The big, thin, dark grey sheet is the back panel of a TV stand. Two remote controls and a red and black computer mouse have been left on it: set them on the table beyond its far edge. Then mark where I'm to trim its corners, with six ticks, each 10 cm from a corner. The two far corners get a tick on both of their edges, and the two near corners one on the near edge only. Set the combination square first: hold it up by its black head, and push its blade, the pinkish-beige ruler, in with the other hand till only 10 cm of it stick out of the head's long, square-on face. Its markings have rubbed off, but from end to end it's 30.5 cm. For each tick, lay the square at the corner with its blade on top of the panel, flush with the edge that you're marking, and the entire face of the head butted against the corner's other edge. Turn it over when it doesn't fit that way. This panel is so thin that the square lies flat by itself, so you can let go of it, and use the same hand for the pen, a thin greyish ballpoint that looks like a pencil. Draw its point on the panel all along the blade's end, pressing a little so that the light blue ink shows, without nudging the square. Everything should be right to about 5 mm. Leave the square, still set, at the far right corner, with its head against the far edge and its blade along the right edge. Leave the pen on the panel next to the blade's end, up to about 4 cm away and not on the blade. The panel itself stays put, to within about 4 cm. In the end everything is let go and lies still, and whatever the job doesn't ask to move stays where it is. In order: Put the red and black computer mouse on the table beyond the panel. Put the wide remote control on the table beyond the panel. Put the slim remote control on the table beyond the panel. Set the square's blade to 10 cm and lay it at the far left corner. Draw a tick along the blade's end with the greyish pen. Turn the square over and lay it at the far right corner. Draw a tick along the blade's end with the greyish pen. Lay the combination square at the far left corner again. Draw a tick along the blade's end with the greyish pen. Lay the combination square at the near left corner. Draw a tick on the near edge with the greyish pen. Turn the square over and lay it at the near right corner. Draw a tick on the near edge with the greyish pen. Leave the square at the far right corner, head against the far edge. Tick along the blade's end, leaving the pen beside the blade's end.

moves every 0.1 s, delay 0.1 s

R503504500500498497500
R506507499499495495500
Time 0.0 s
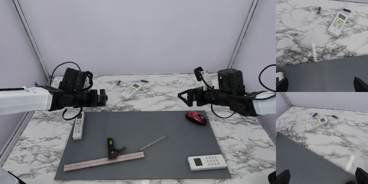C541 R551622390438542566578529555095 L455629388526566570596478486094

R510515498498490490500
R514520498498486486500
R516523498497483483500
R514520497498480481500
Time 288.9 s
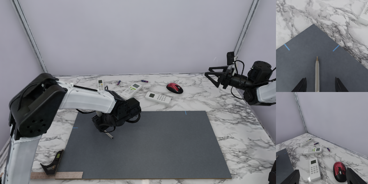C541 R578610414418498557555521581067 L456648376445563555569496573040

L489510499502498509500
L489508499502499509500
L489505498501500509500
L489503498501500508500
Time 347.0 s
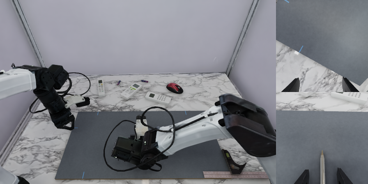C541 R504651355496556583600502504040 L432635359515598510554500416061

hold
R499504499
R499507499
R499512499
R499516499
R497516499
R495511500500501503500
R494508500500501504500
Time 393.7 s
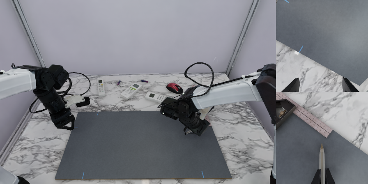C541 R568651368548581535557502418007 L432635359515598510554500416061

R519479509488521515494
R519479508488521515494
R516485507489519514494
R514492505490517513494
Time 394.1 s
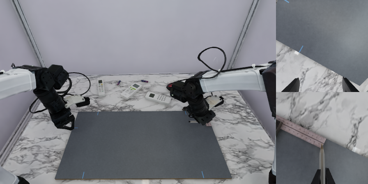C541 R574648372542589516538498408007 L432635359515598510554500416061

R509497501492512510494
R502501499494508507494
R496503499497505504494
R494504500498503503494
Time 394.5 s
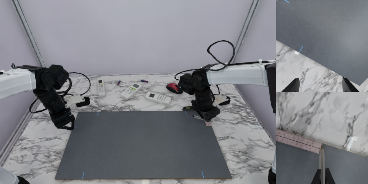C541 R576648371537593506530494405007 L432635359515598510554500416061

R494505501499503502494
R495503502499502502494
R494504503500502502494
R493505503500502502494
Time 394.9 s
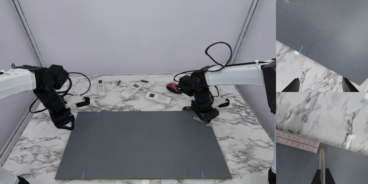C541 R576650371537593504529493404007 L432635359515598510554500416061

R494503503501502502494
R494501503
R495499503
R495499503
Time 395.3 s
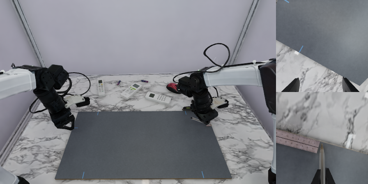C541 R576651371537593503528493404007 L432635359515598510554500416061

R496499503
R496499503
R496499503
R497499503
R497498503
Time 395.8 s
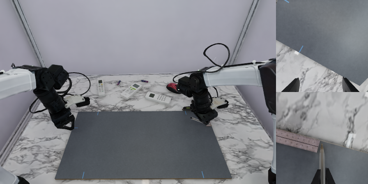C541 R575652371536593503527493404007 L432635359515598510554500416061

R498498503
R499498502
hold
hold
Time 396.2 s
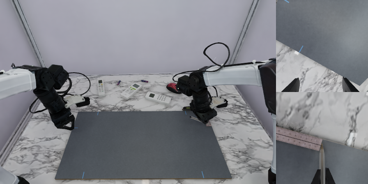C541 R574651372535594504527494404007 L432635359515598510554500416061

hold
R501501500499498500494
R501501500498496500494
R502503499497495499494
R503506499496495499494
R503508498496496498494
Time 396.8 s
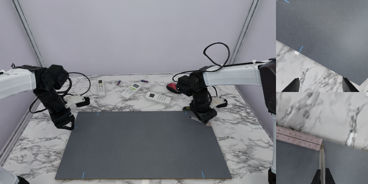C541 R575651371535594503529492405007 L432635359515598510554500416061

R503510498496497498494
R503507499497498498494
R503505499498498499494
R503504499
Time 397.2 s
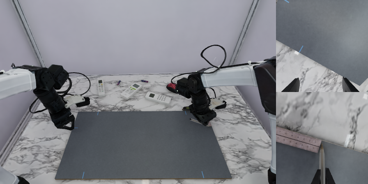C541 R575654371537593501530489405007 L432635359515598510554500416061

R502502499
R503502499
R503502498
R503502498
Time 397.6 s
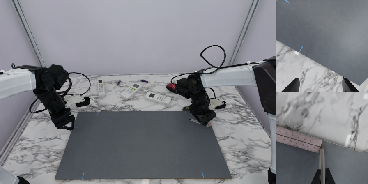C541 R575654371536593501530490405007 L432635359515598510554500416061

R503502498
R503502498
R503502498
R503502498
R503501498
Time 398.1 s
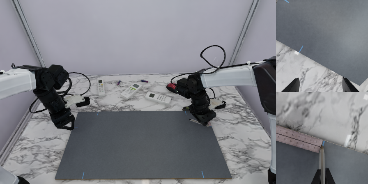C541 R575654371536593502532489406007 L432635359515598510554500416061

R502501498
R502501498
R502501498
R502501498
R502501498
R501501498
R501501498
R501501498
R501501498
R499501497498497499494
R497501496496494499494
R495501495494487499494
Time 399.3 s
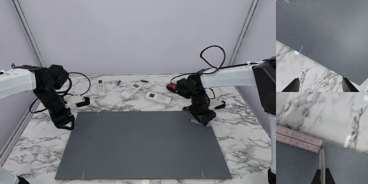C541 R575654371537593502534488407007 L432635359515598510554500416061

R494501495493483499494
R493501495494484499494
R491501495493481500494
R488501494492479500494
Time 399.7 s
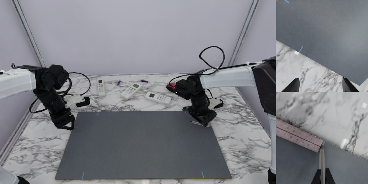C541 R575654370539592502546483413007 L432635359515598510554500416061

R487501495492479501494
R487501495493481502494
R489501497495487502494
R489501498497492503494
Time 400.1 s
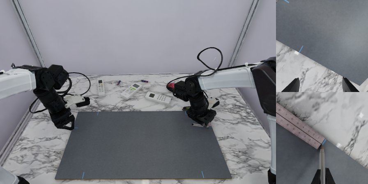C541 R574654369540591503560476423007 L432635359515598510554500416061

R489501499498496503494
R489501500499498504494
R489501500499498504494
R488501500499499504494
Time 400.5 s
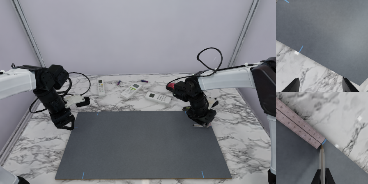C541 R575654369541591503562475425007 L432635359515598510554500416061

R489501500500499504494
R489501500500500504494
R490501500500500504494
R491501500500500503494
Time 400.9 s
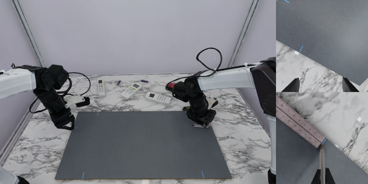C541 R574654369541591503563475426007 L432635359515598510554500416061

R492501501500500503494
R497501502
R499501503
R500501503
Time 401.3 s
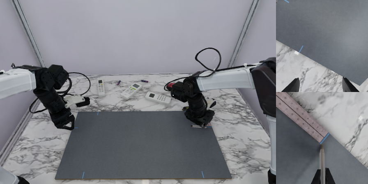C541 R572654368539592503564476427007 L432635359515598510554500416061

R500501503
R501501503
R502501503
R502501503
R501501502
R500501502
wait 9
R499494503503503502494
R498488504506506504494
R497482505509508505494
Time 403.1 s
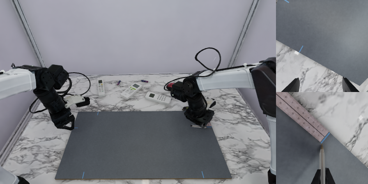C541 R572654368538592503563476427007 L432635359515598510554500416061

R496477506511510506494
R496477506510508506494
R499478504508506504494
R505478502508500501494
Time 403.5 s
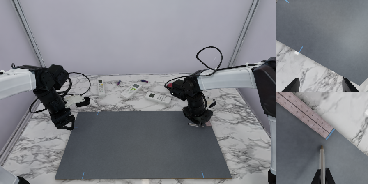C541 R568654370532595505559484421007 L432635359515598510554500416061

R509477502509495498494
R510475504513487497494
R515475502515481495494
R520474502517477492494
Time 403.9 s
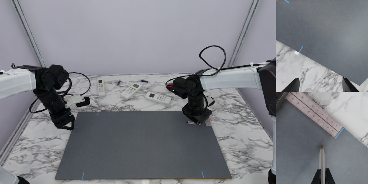C541 R567653372526596514564494423007 L432635359515598510554500416061

R519473505519474490494
R518473510521474489494
R518474511522473489494
R519475512522474488494
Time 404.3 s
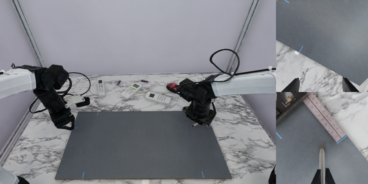C541 R568651372521593530578502438007 L432635359515598510554500416061

R518474512523474489494
R517476513523475489494
R516479513523476489494
R515483513523476490494
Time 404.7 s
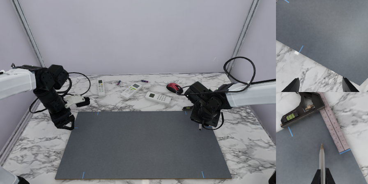C541 R570649374511586550593509464007 L432635359515598510554500416061

R514485513524477490494
R512480513526477492494
R510474515527479494494
R508468517529480496494
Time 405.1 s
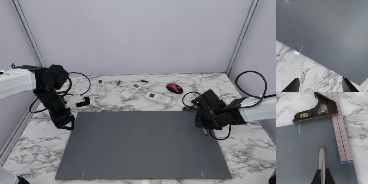C541 R571650375499576565599510490007 L432635359515598510554500416061

R505466517529480498494
R505467515528480498494
R504467514528480498494
R502472513526484499494
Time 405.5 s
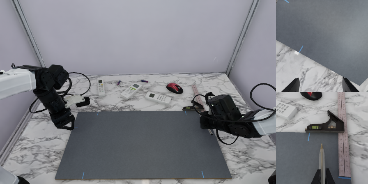C541 R572647378485563576599511511007 L432635359515598510554500416061

R500477512524488500494
R499486510518494500494
R501495509512498499494
R506504506506501498494
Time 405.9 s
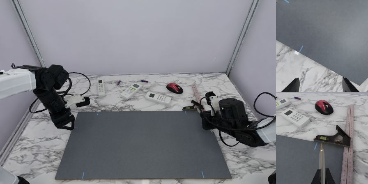C541 R570644381472549583596510527007 L432635359515598510554500416061

R509509503503503497494
R512514499500504495494
R513516498498504494494
R513510498499505495494
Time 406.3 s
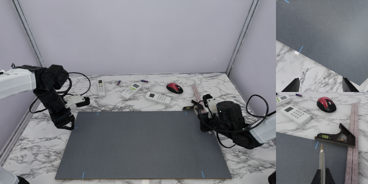C541 R569650381471551581595508529007 L432635359515598510554500416061

R513508498499505495494
R513506498500505496494
R513506498500505496494
R514506497500505495494
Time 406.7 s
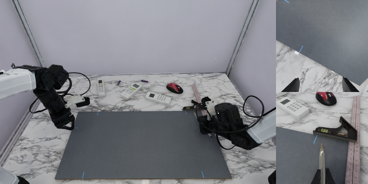C541 R569653381472553580596507528007 L432635359515598510554500416061

R514506497499505495494
R514505497500505496494
R514505497500505495494
R514505497499504495494
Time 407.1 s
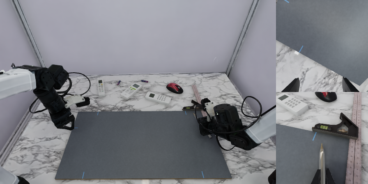C541 R569655380473555579596506528007 L432635359515598510554500416061

R514504498500504496494
R513503498500504496494
R514503498500505496494
R513501498501505496494
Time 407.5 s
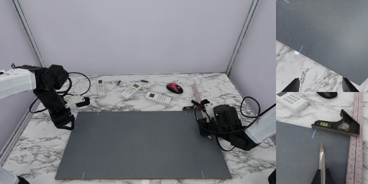C541 R570656380473556578596506529007 L432635359515598510554500416061

R513500499501505496494
R513500499501505496494
R513499499501505496494
R513499499501505496494
R511498500501504497494
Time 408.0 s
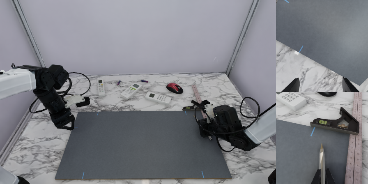C541 R570657379474557578596505528007 L432635359515598510554500416061

R508496501501503498494
R505496501
R502498500
hold
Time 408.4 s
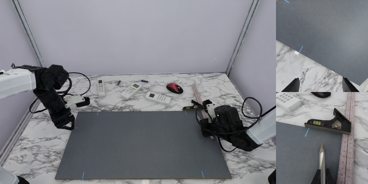C541 R573656380478556580597503525007 L432635359515598510554500416061

R500502499
hold
hold
hold
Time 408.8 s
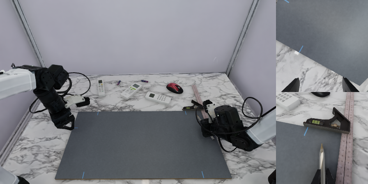C541 R573656379479557580597502524007 L432635359515598510554500416061

hold
R499501500
R499502500
R499505500
R499508500
R498509501
R498508501
R498504502
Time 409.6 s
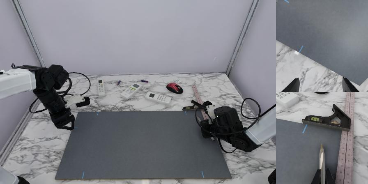C541 R573659379479558579597502524007 L432635359515598510554500416061

R497501502
R498501501
R498502501
R498503500
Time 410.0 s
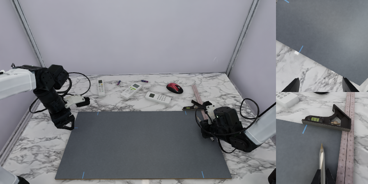C541 R573658379479557579597502524007 L432635359515598510554500416061

R498502500
hold
R498499500
R498499500
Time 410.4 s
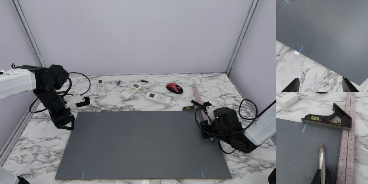C541 R573659379479557580597502524007 L432635359515598510554500416061

hold
hold
hold
R499501499500500500514
R499501500500500500513
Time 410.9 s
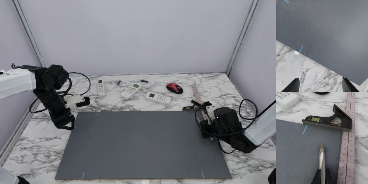C541 R573659380478556580597502524007 L432635359515598510554500416061

R498490499500500500511
R497479499
R491457496501500500540
R486439495501500501540
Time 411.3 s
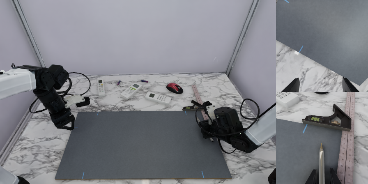C541 R573655379478556580597502525033 L432635359515598510554500416061

R484441495500500500527
R489455493497502498500
R500486492493504495500
R505504492492504494500
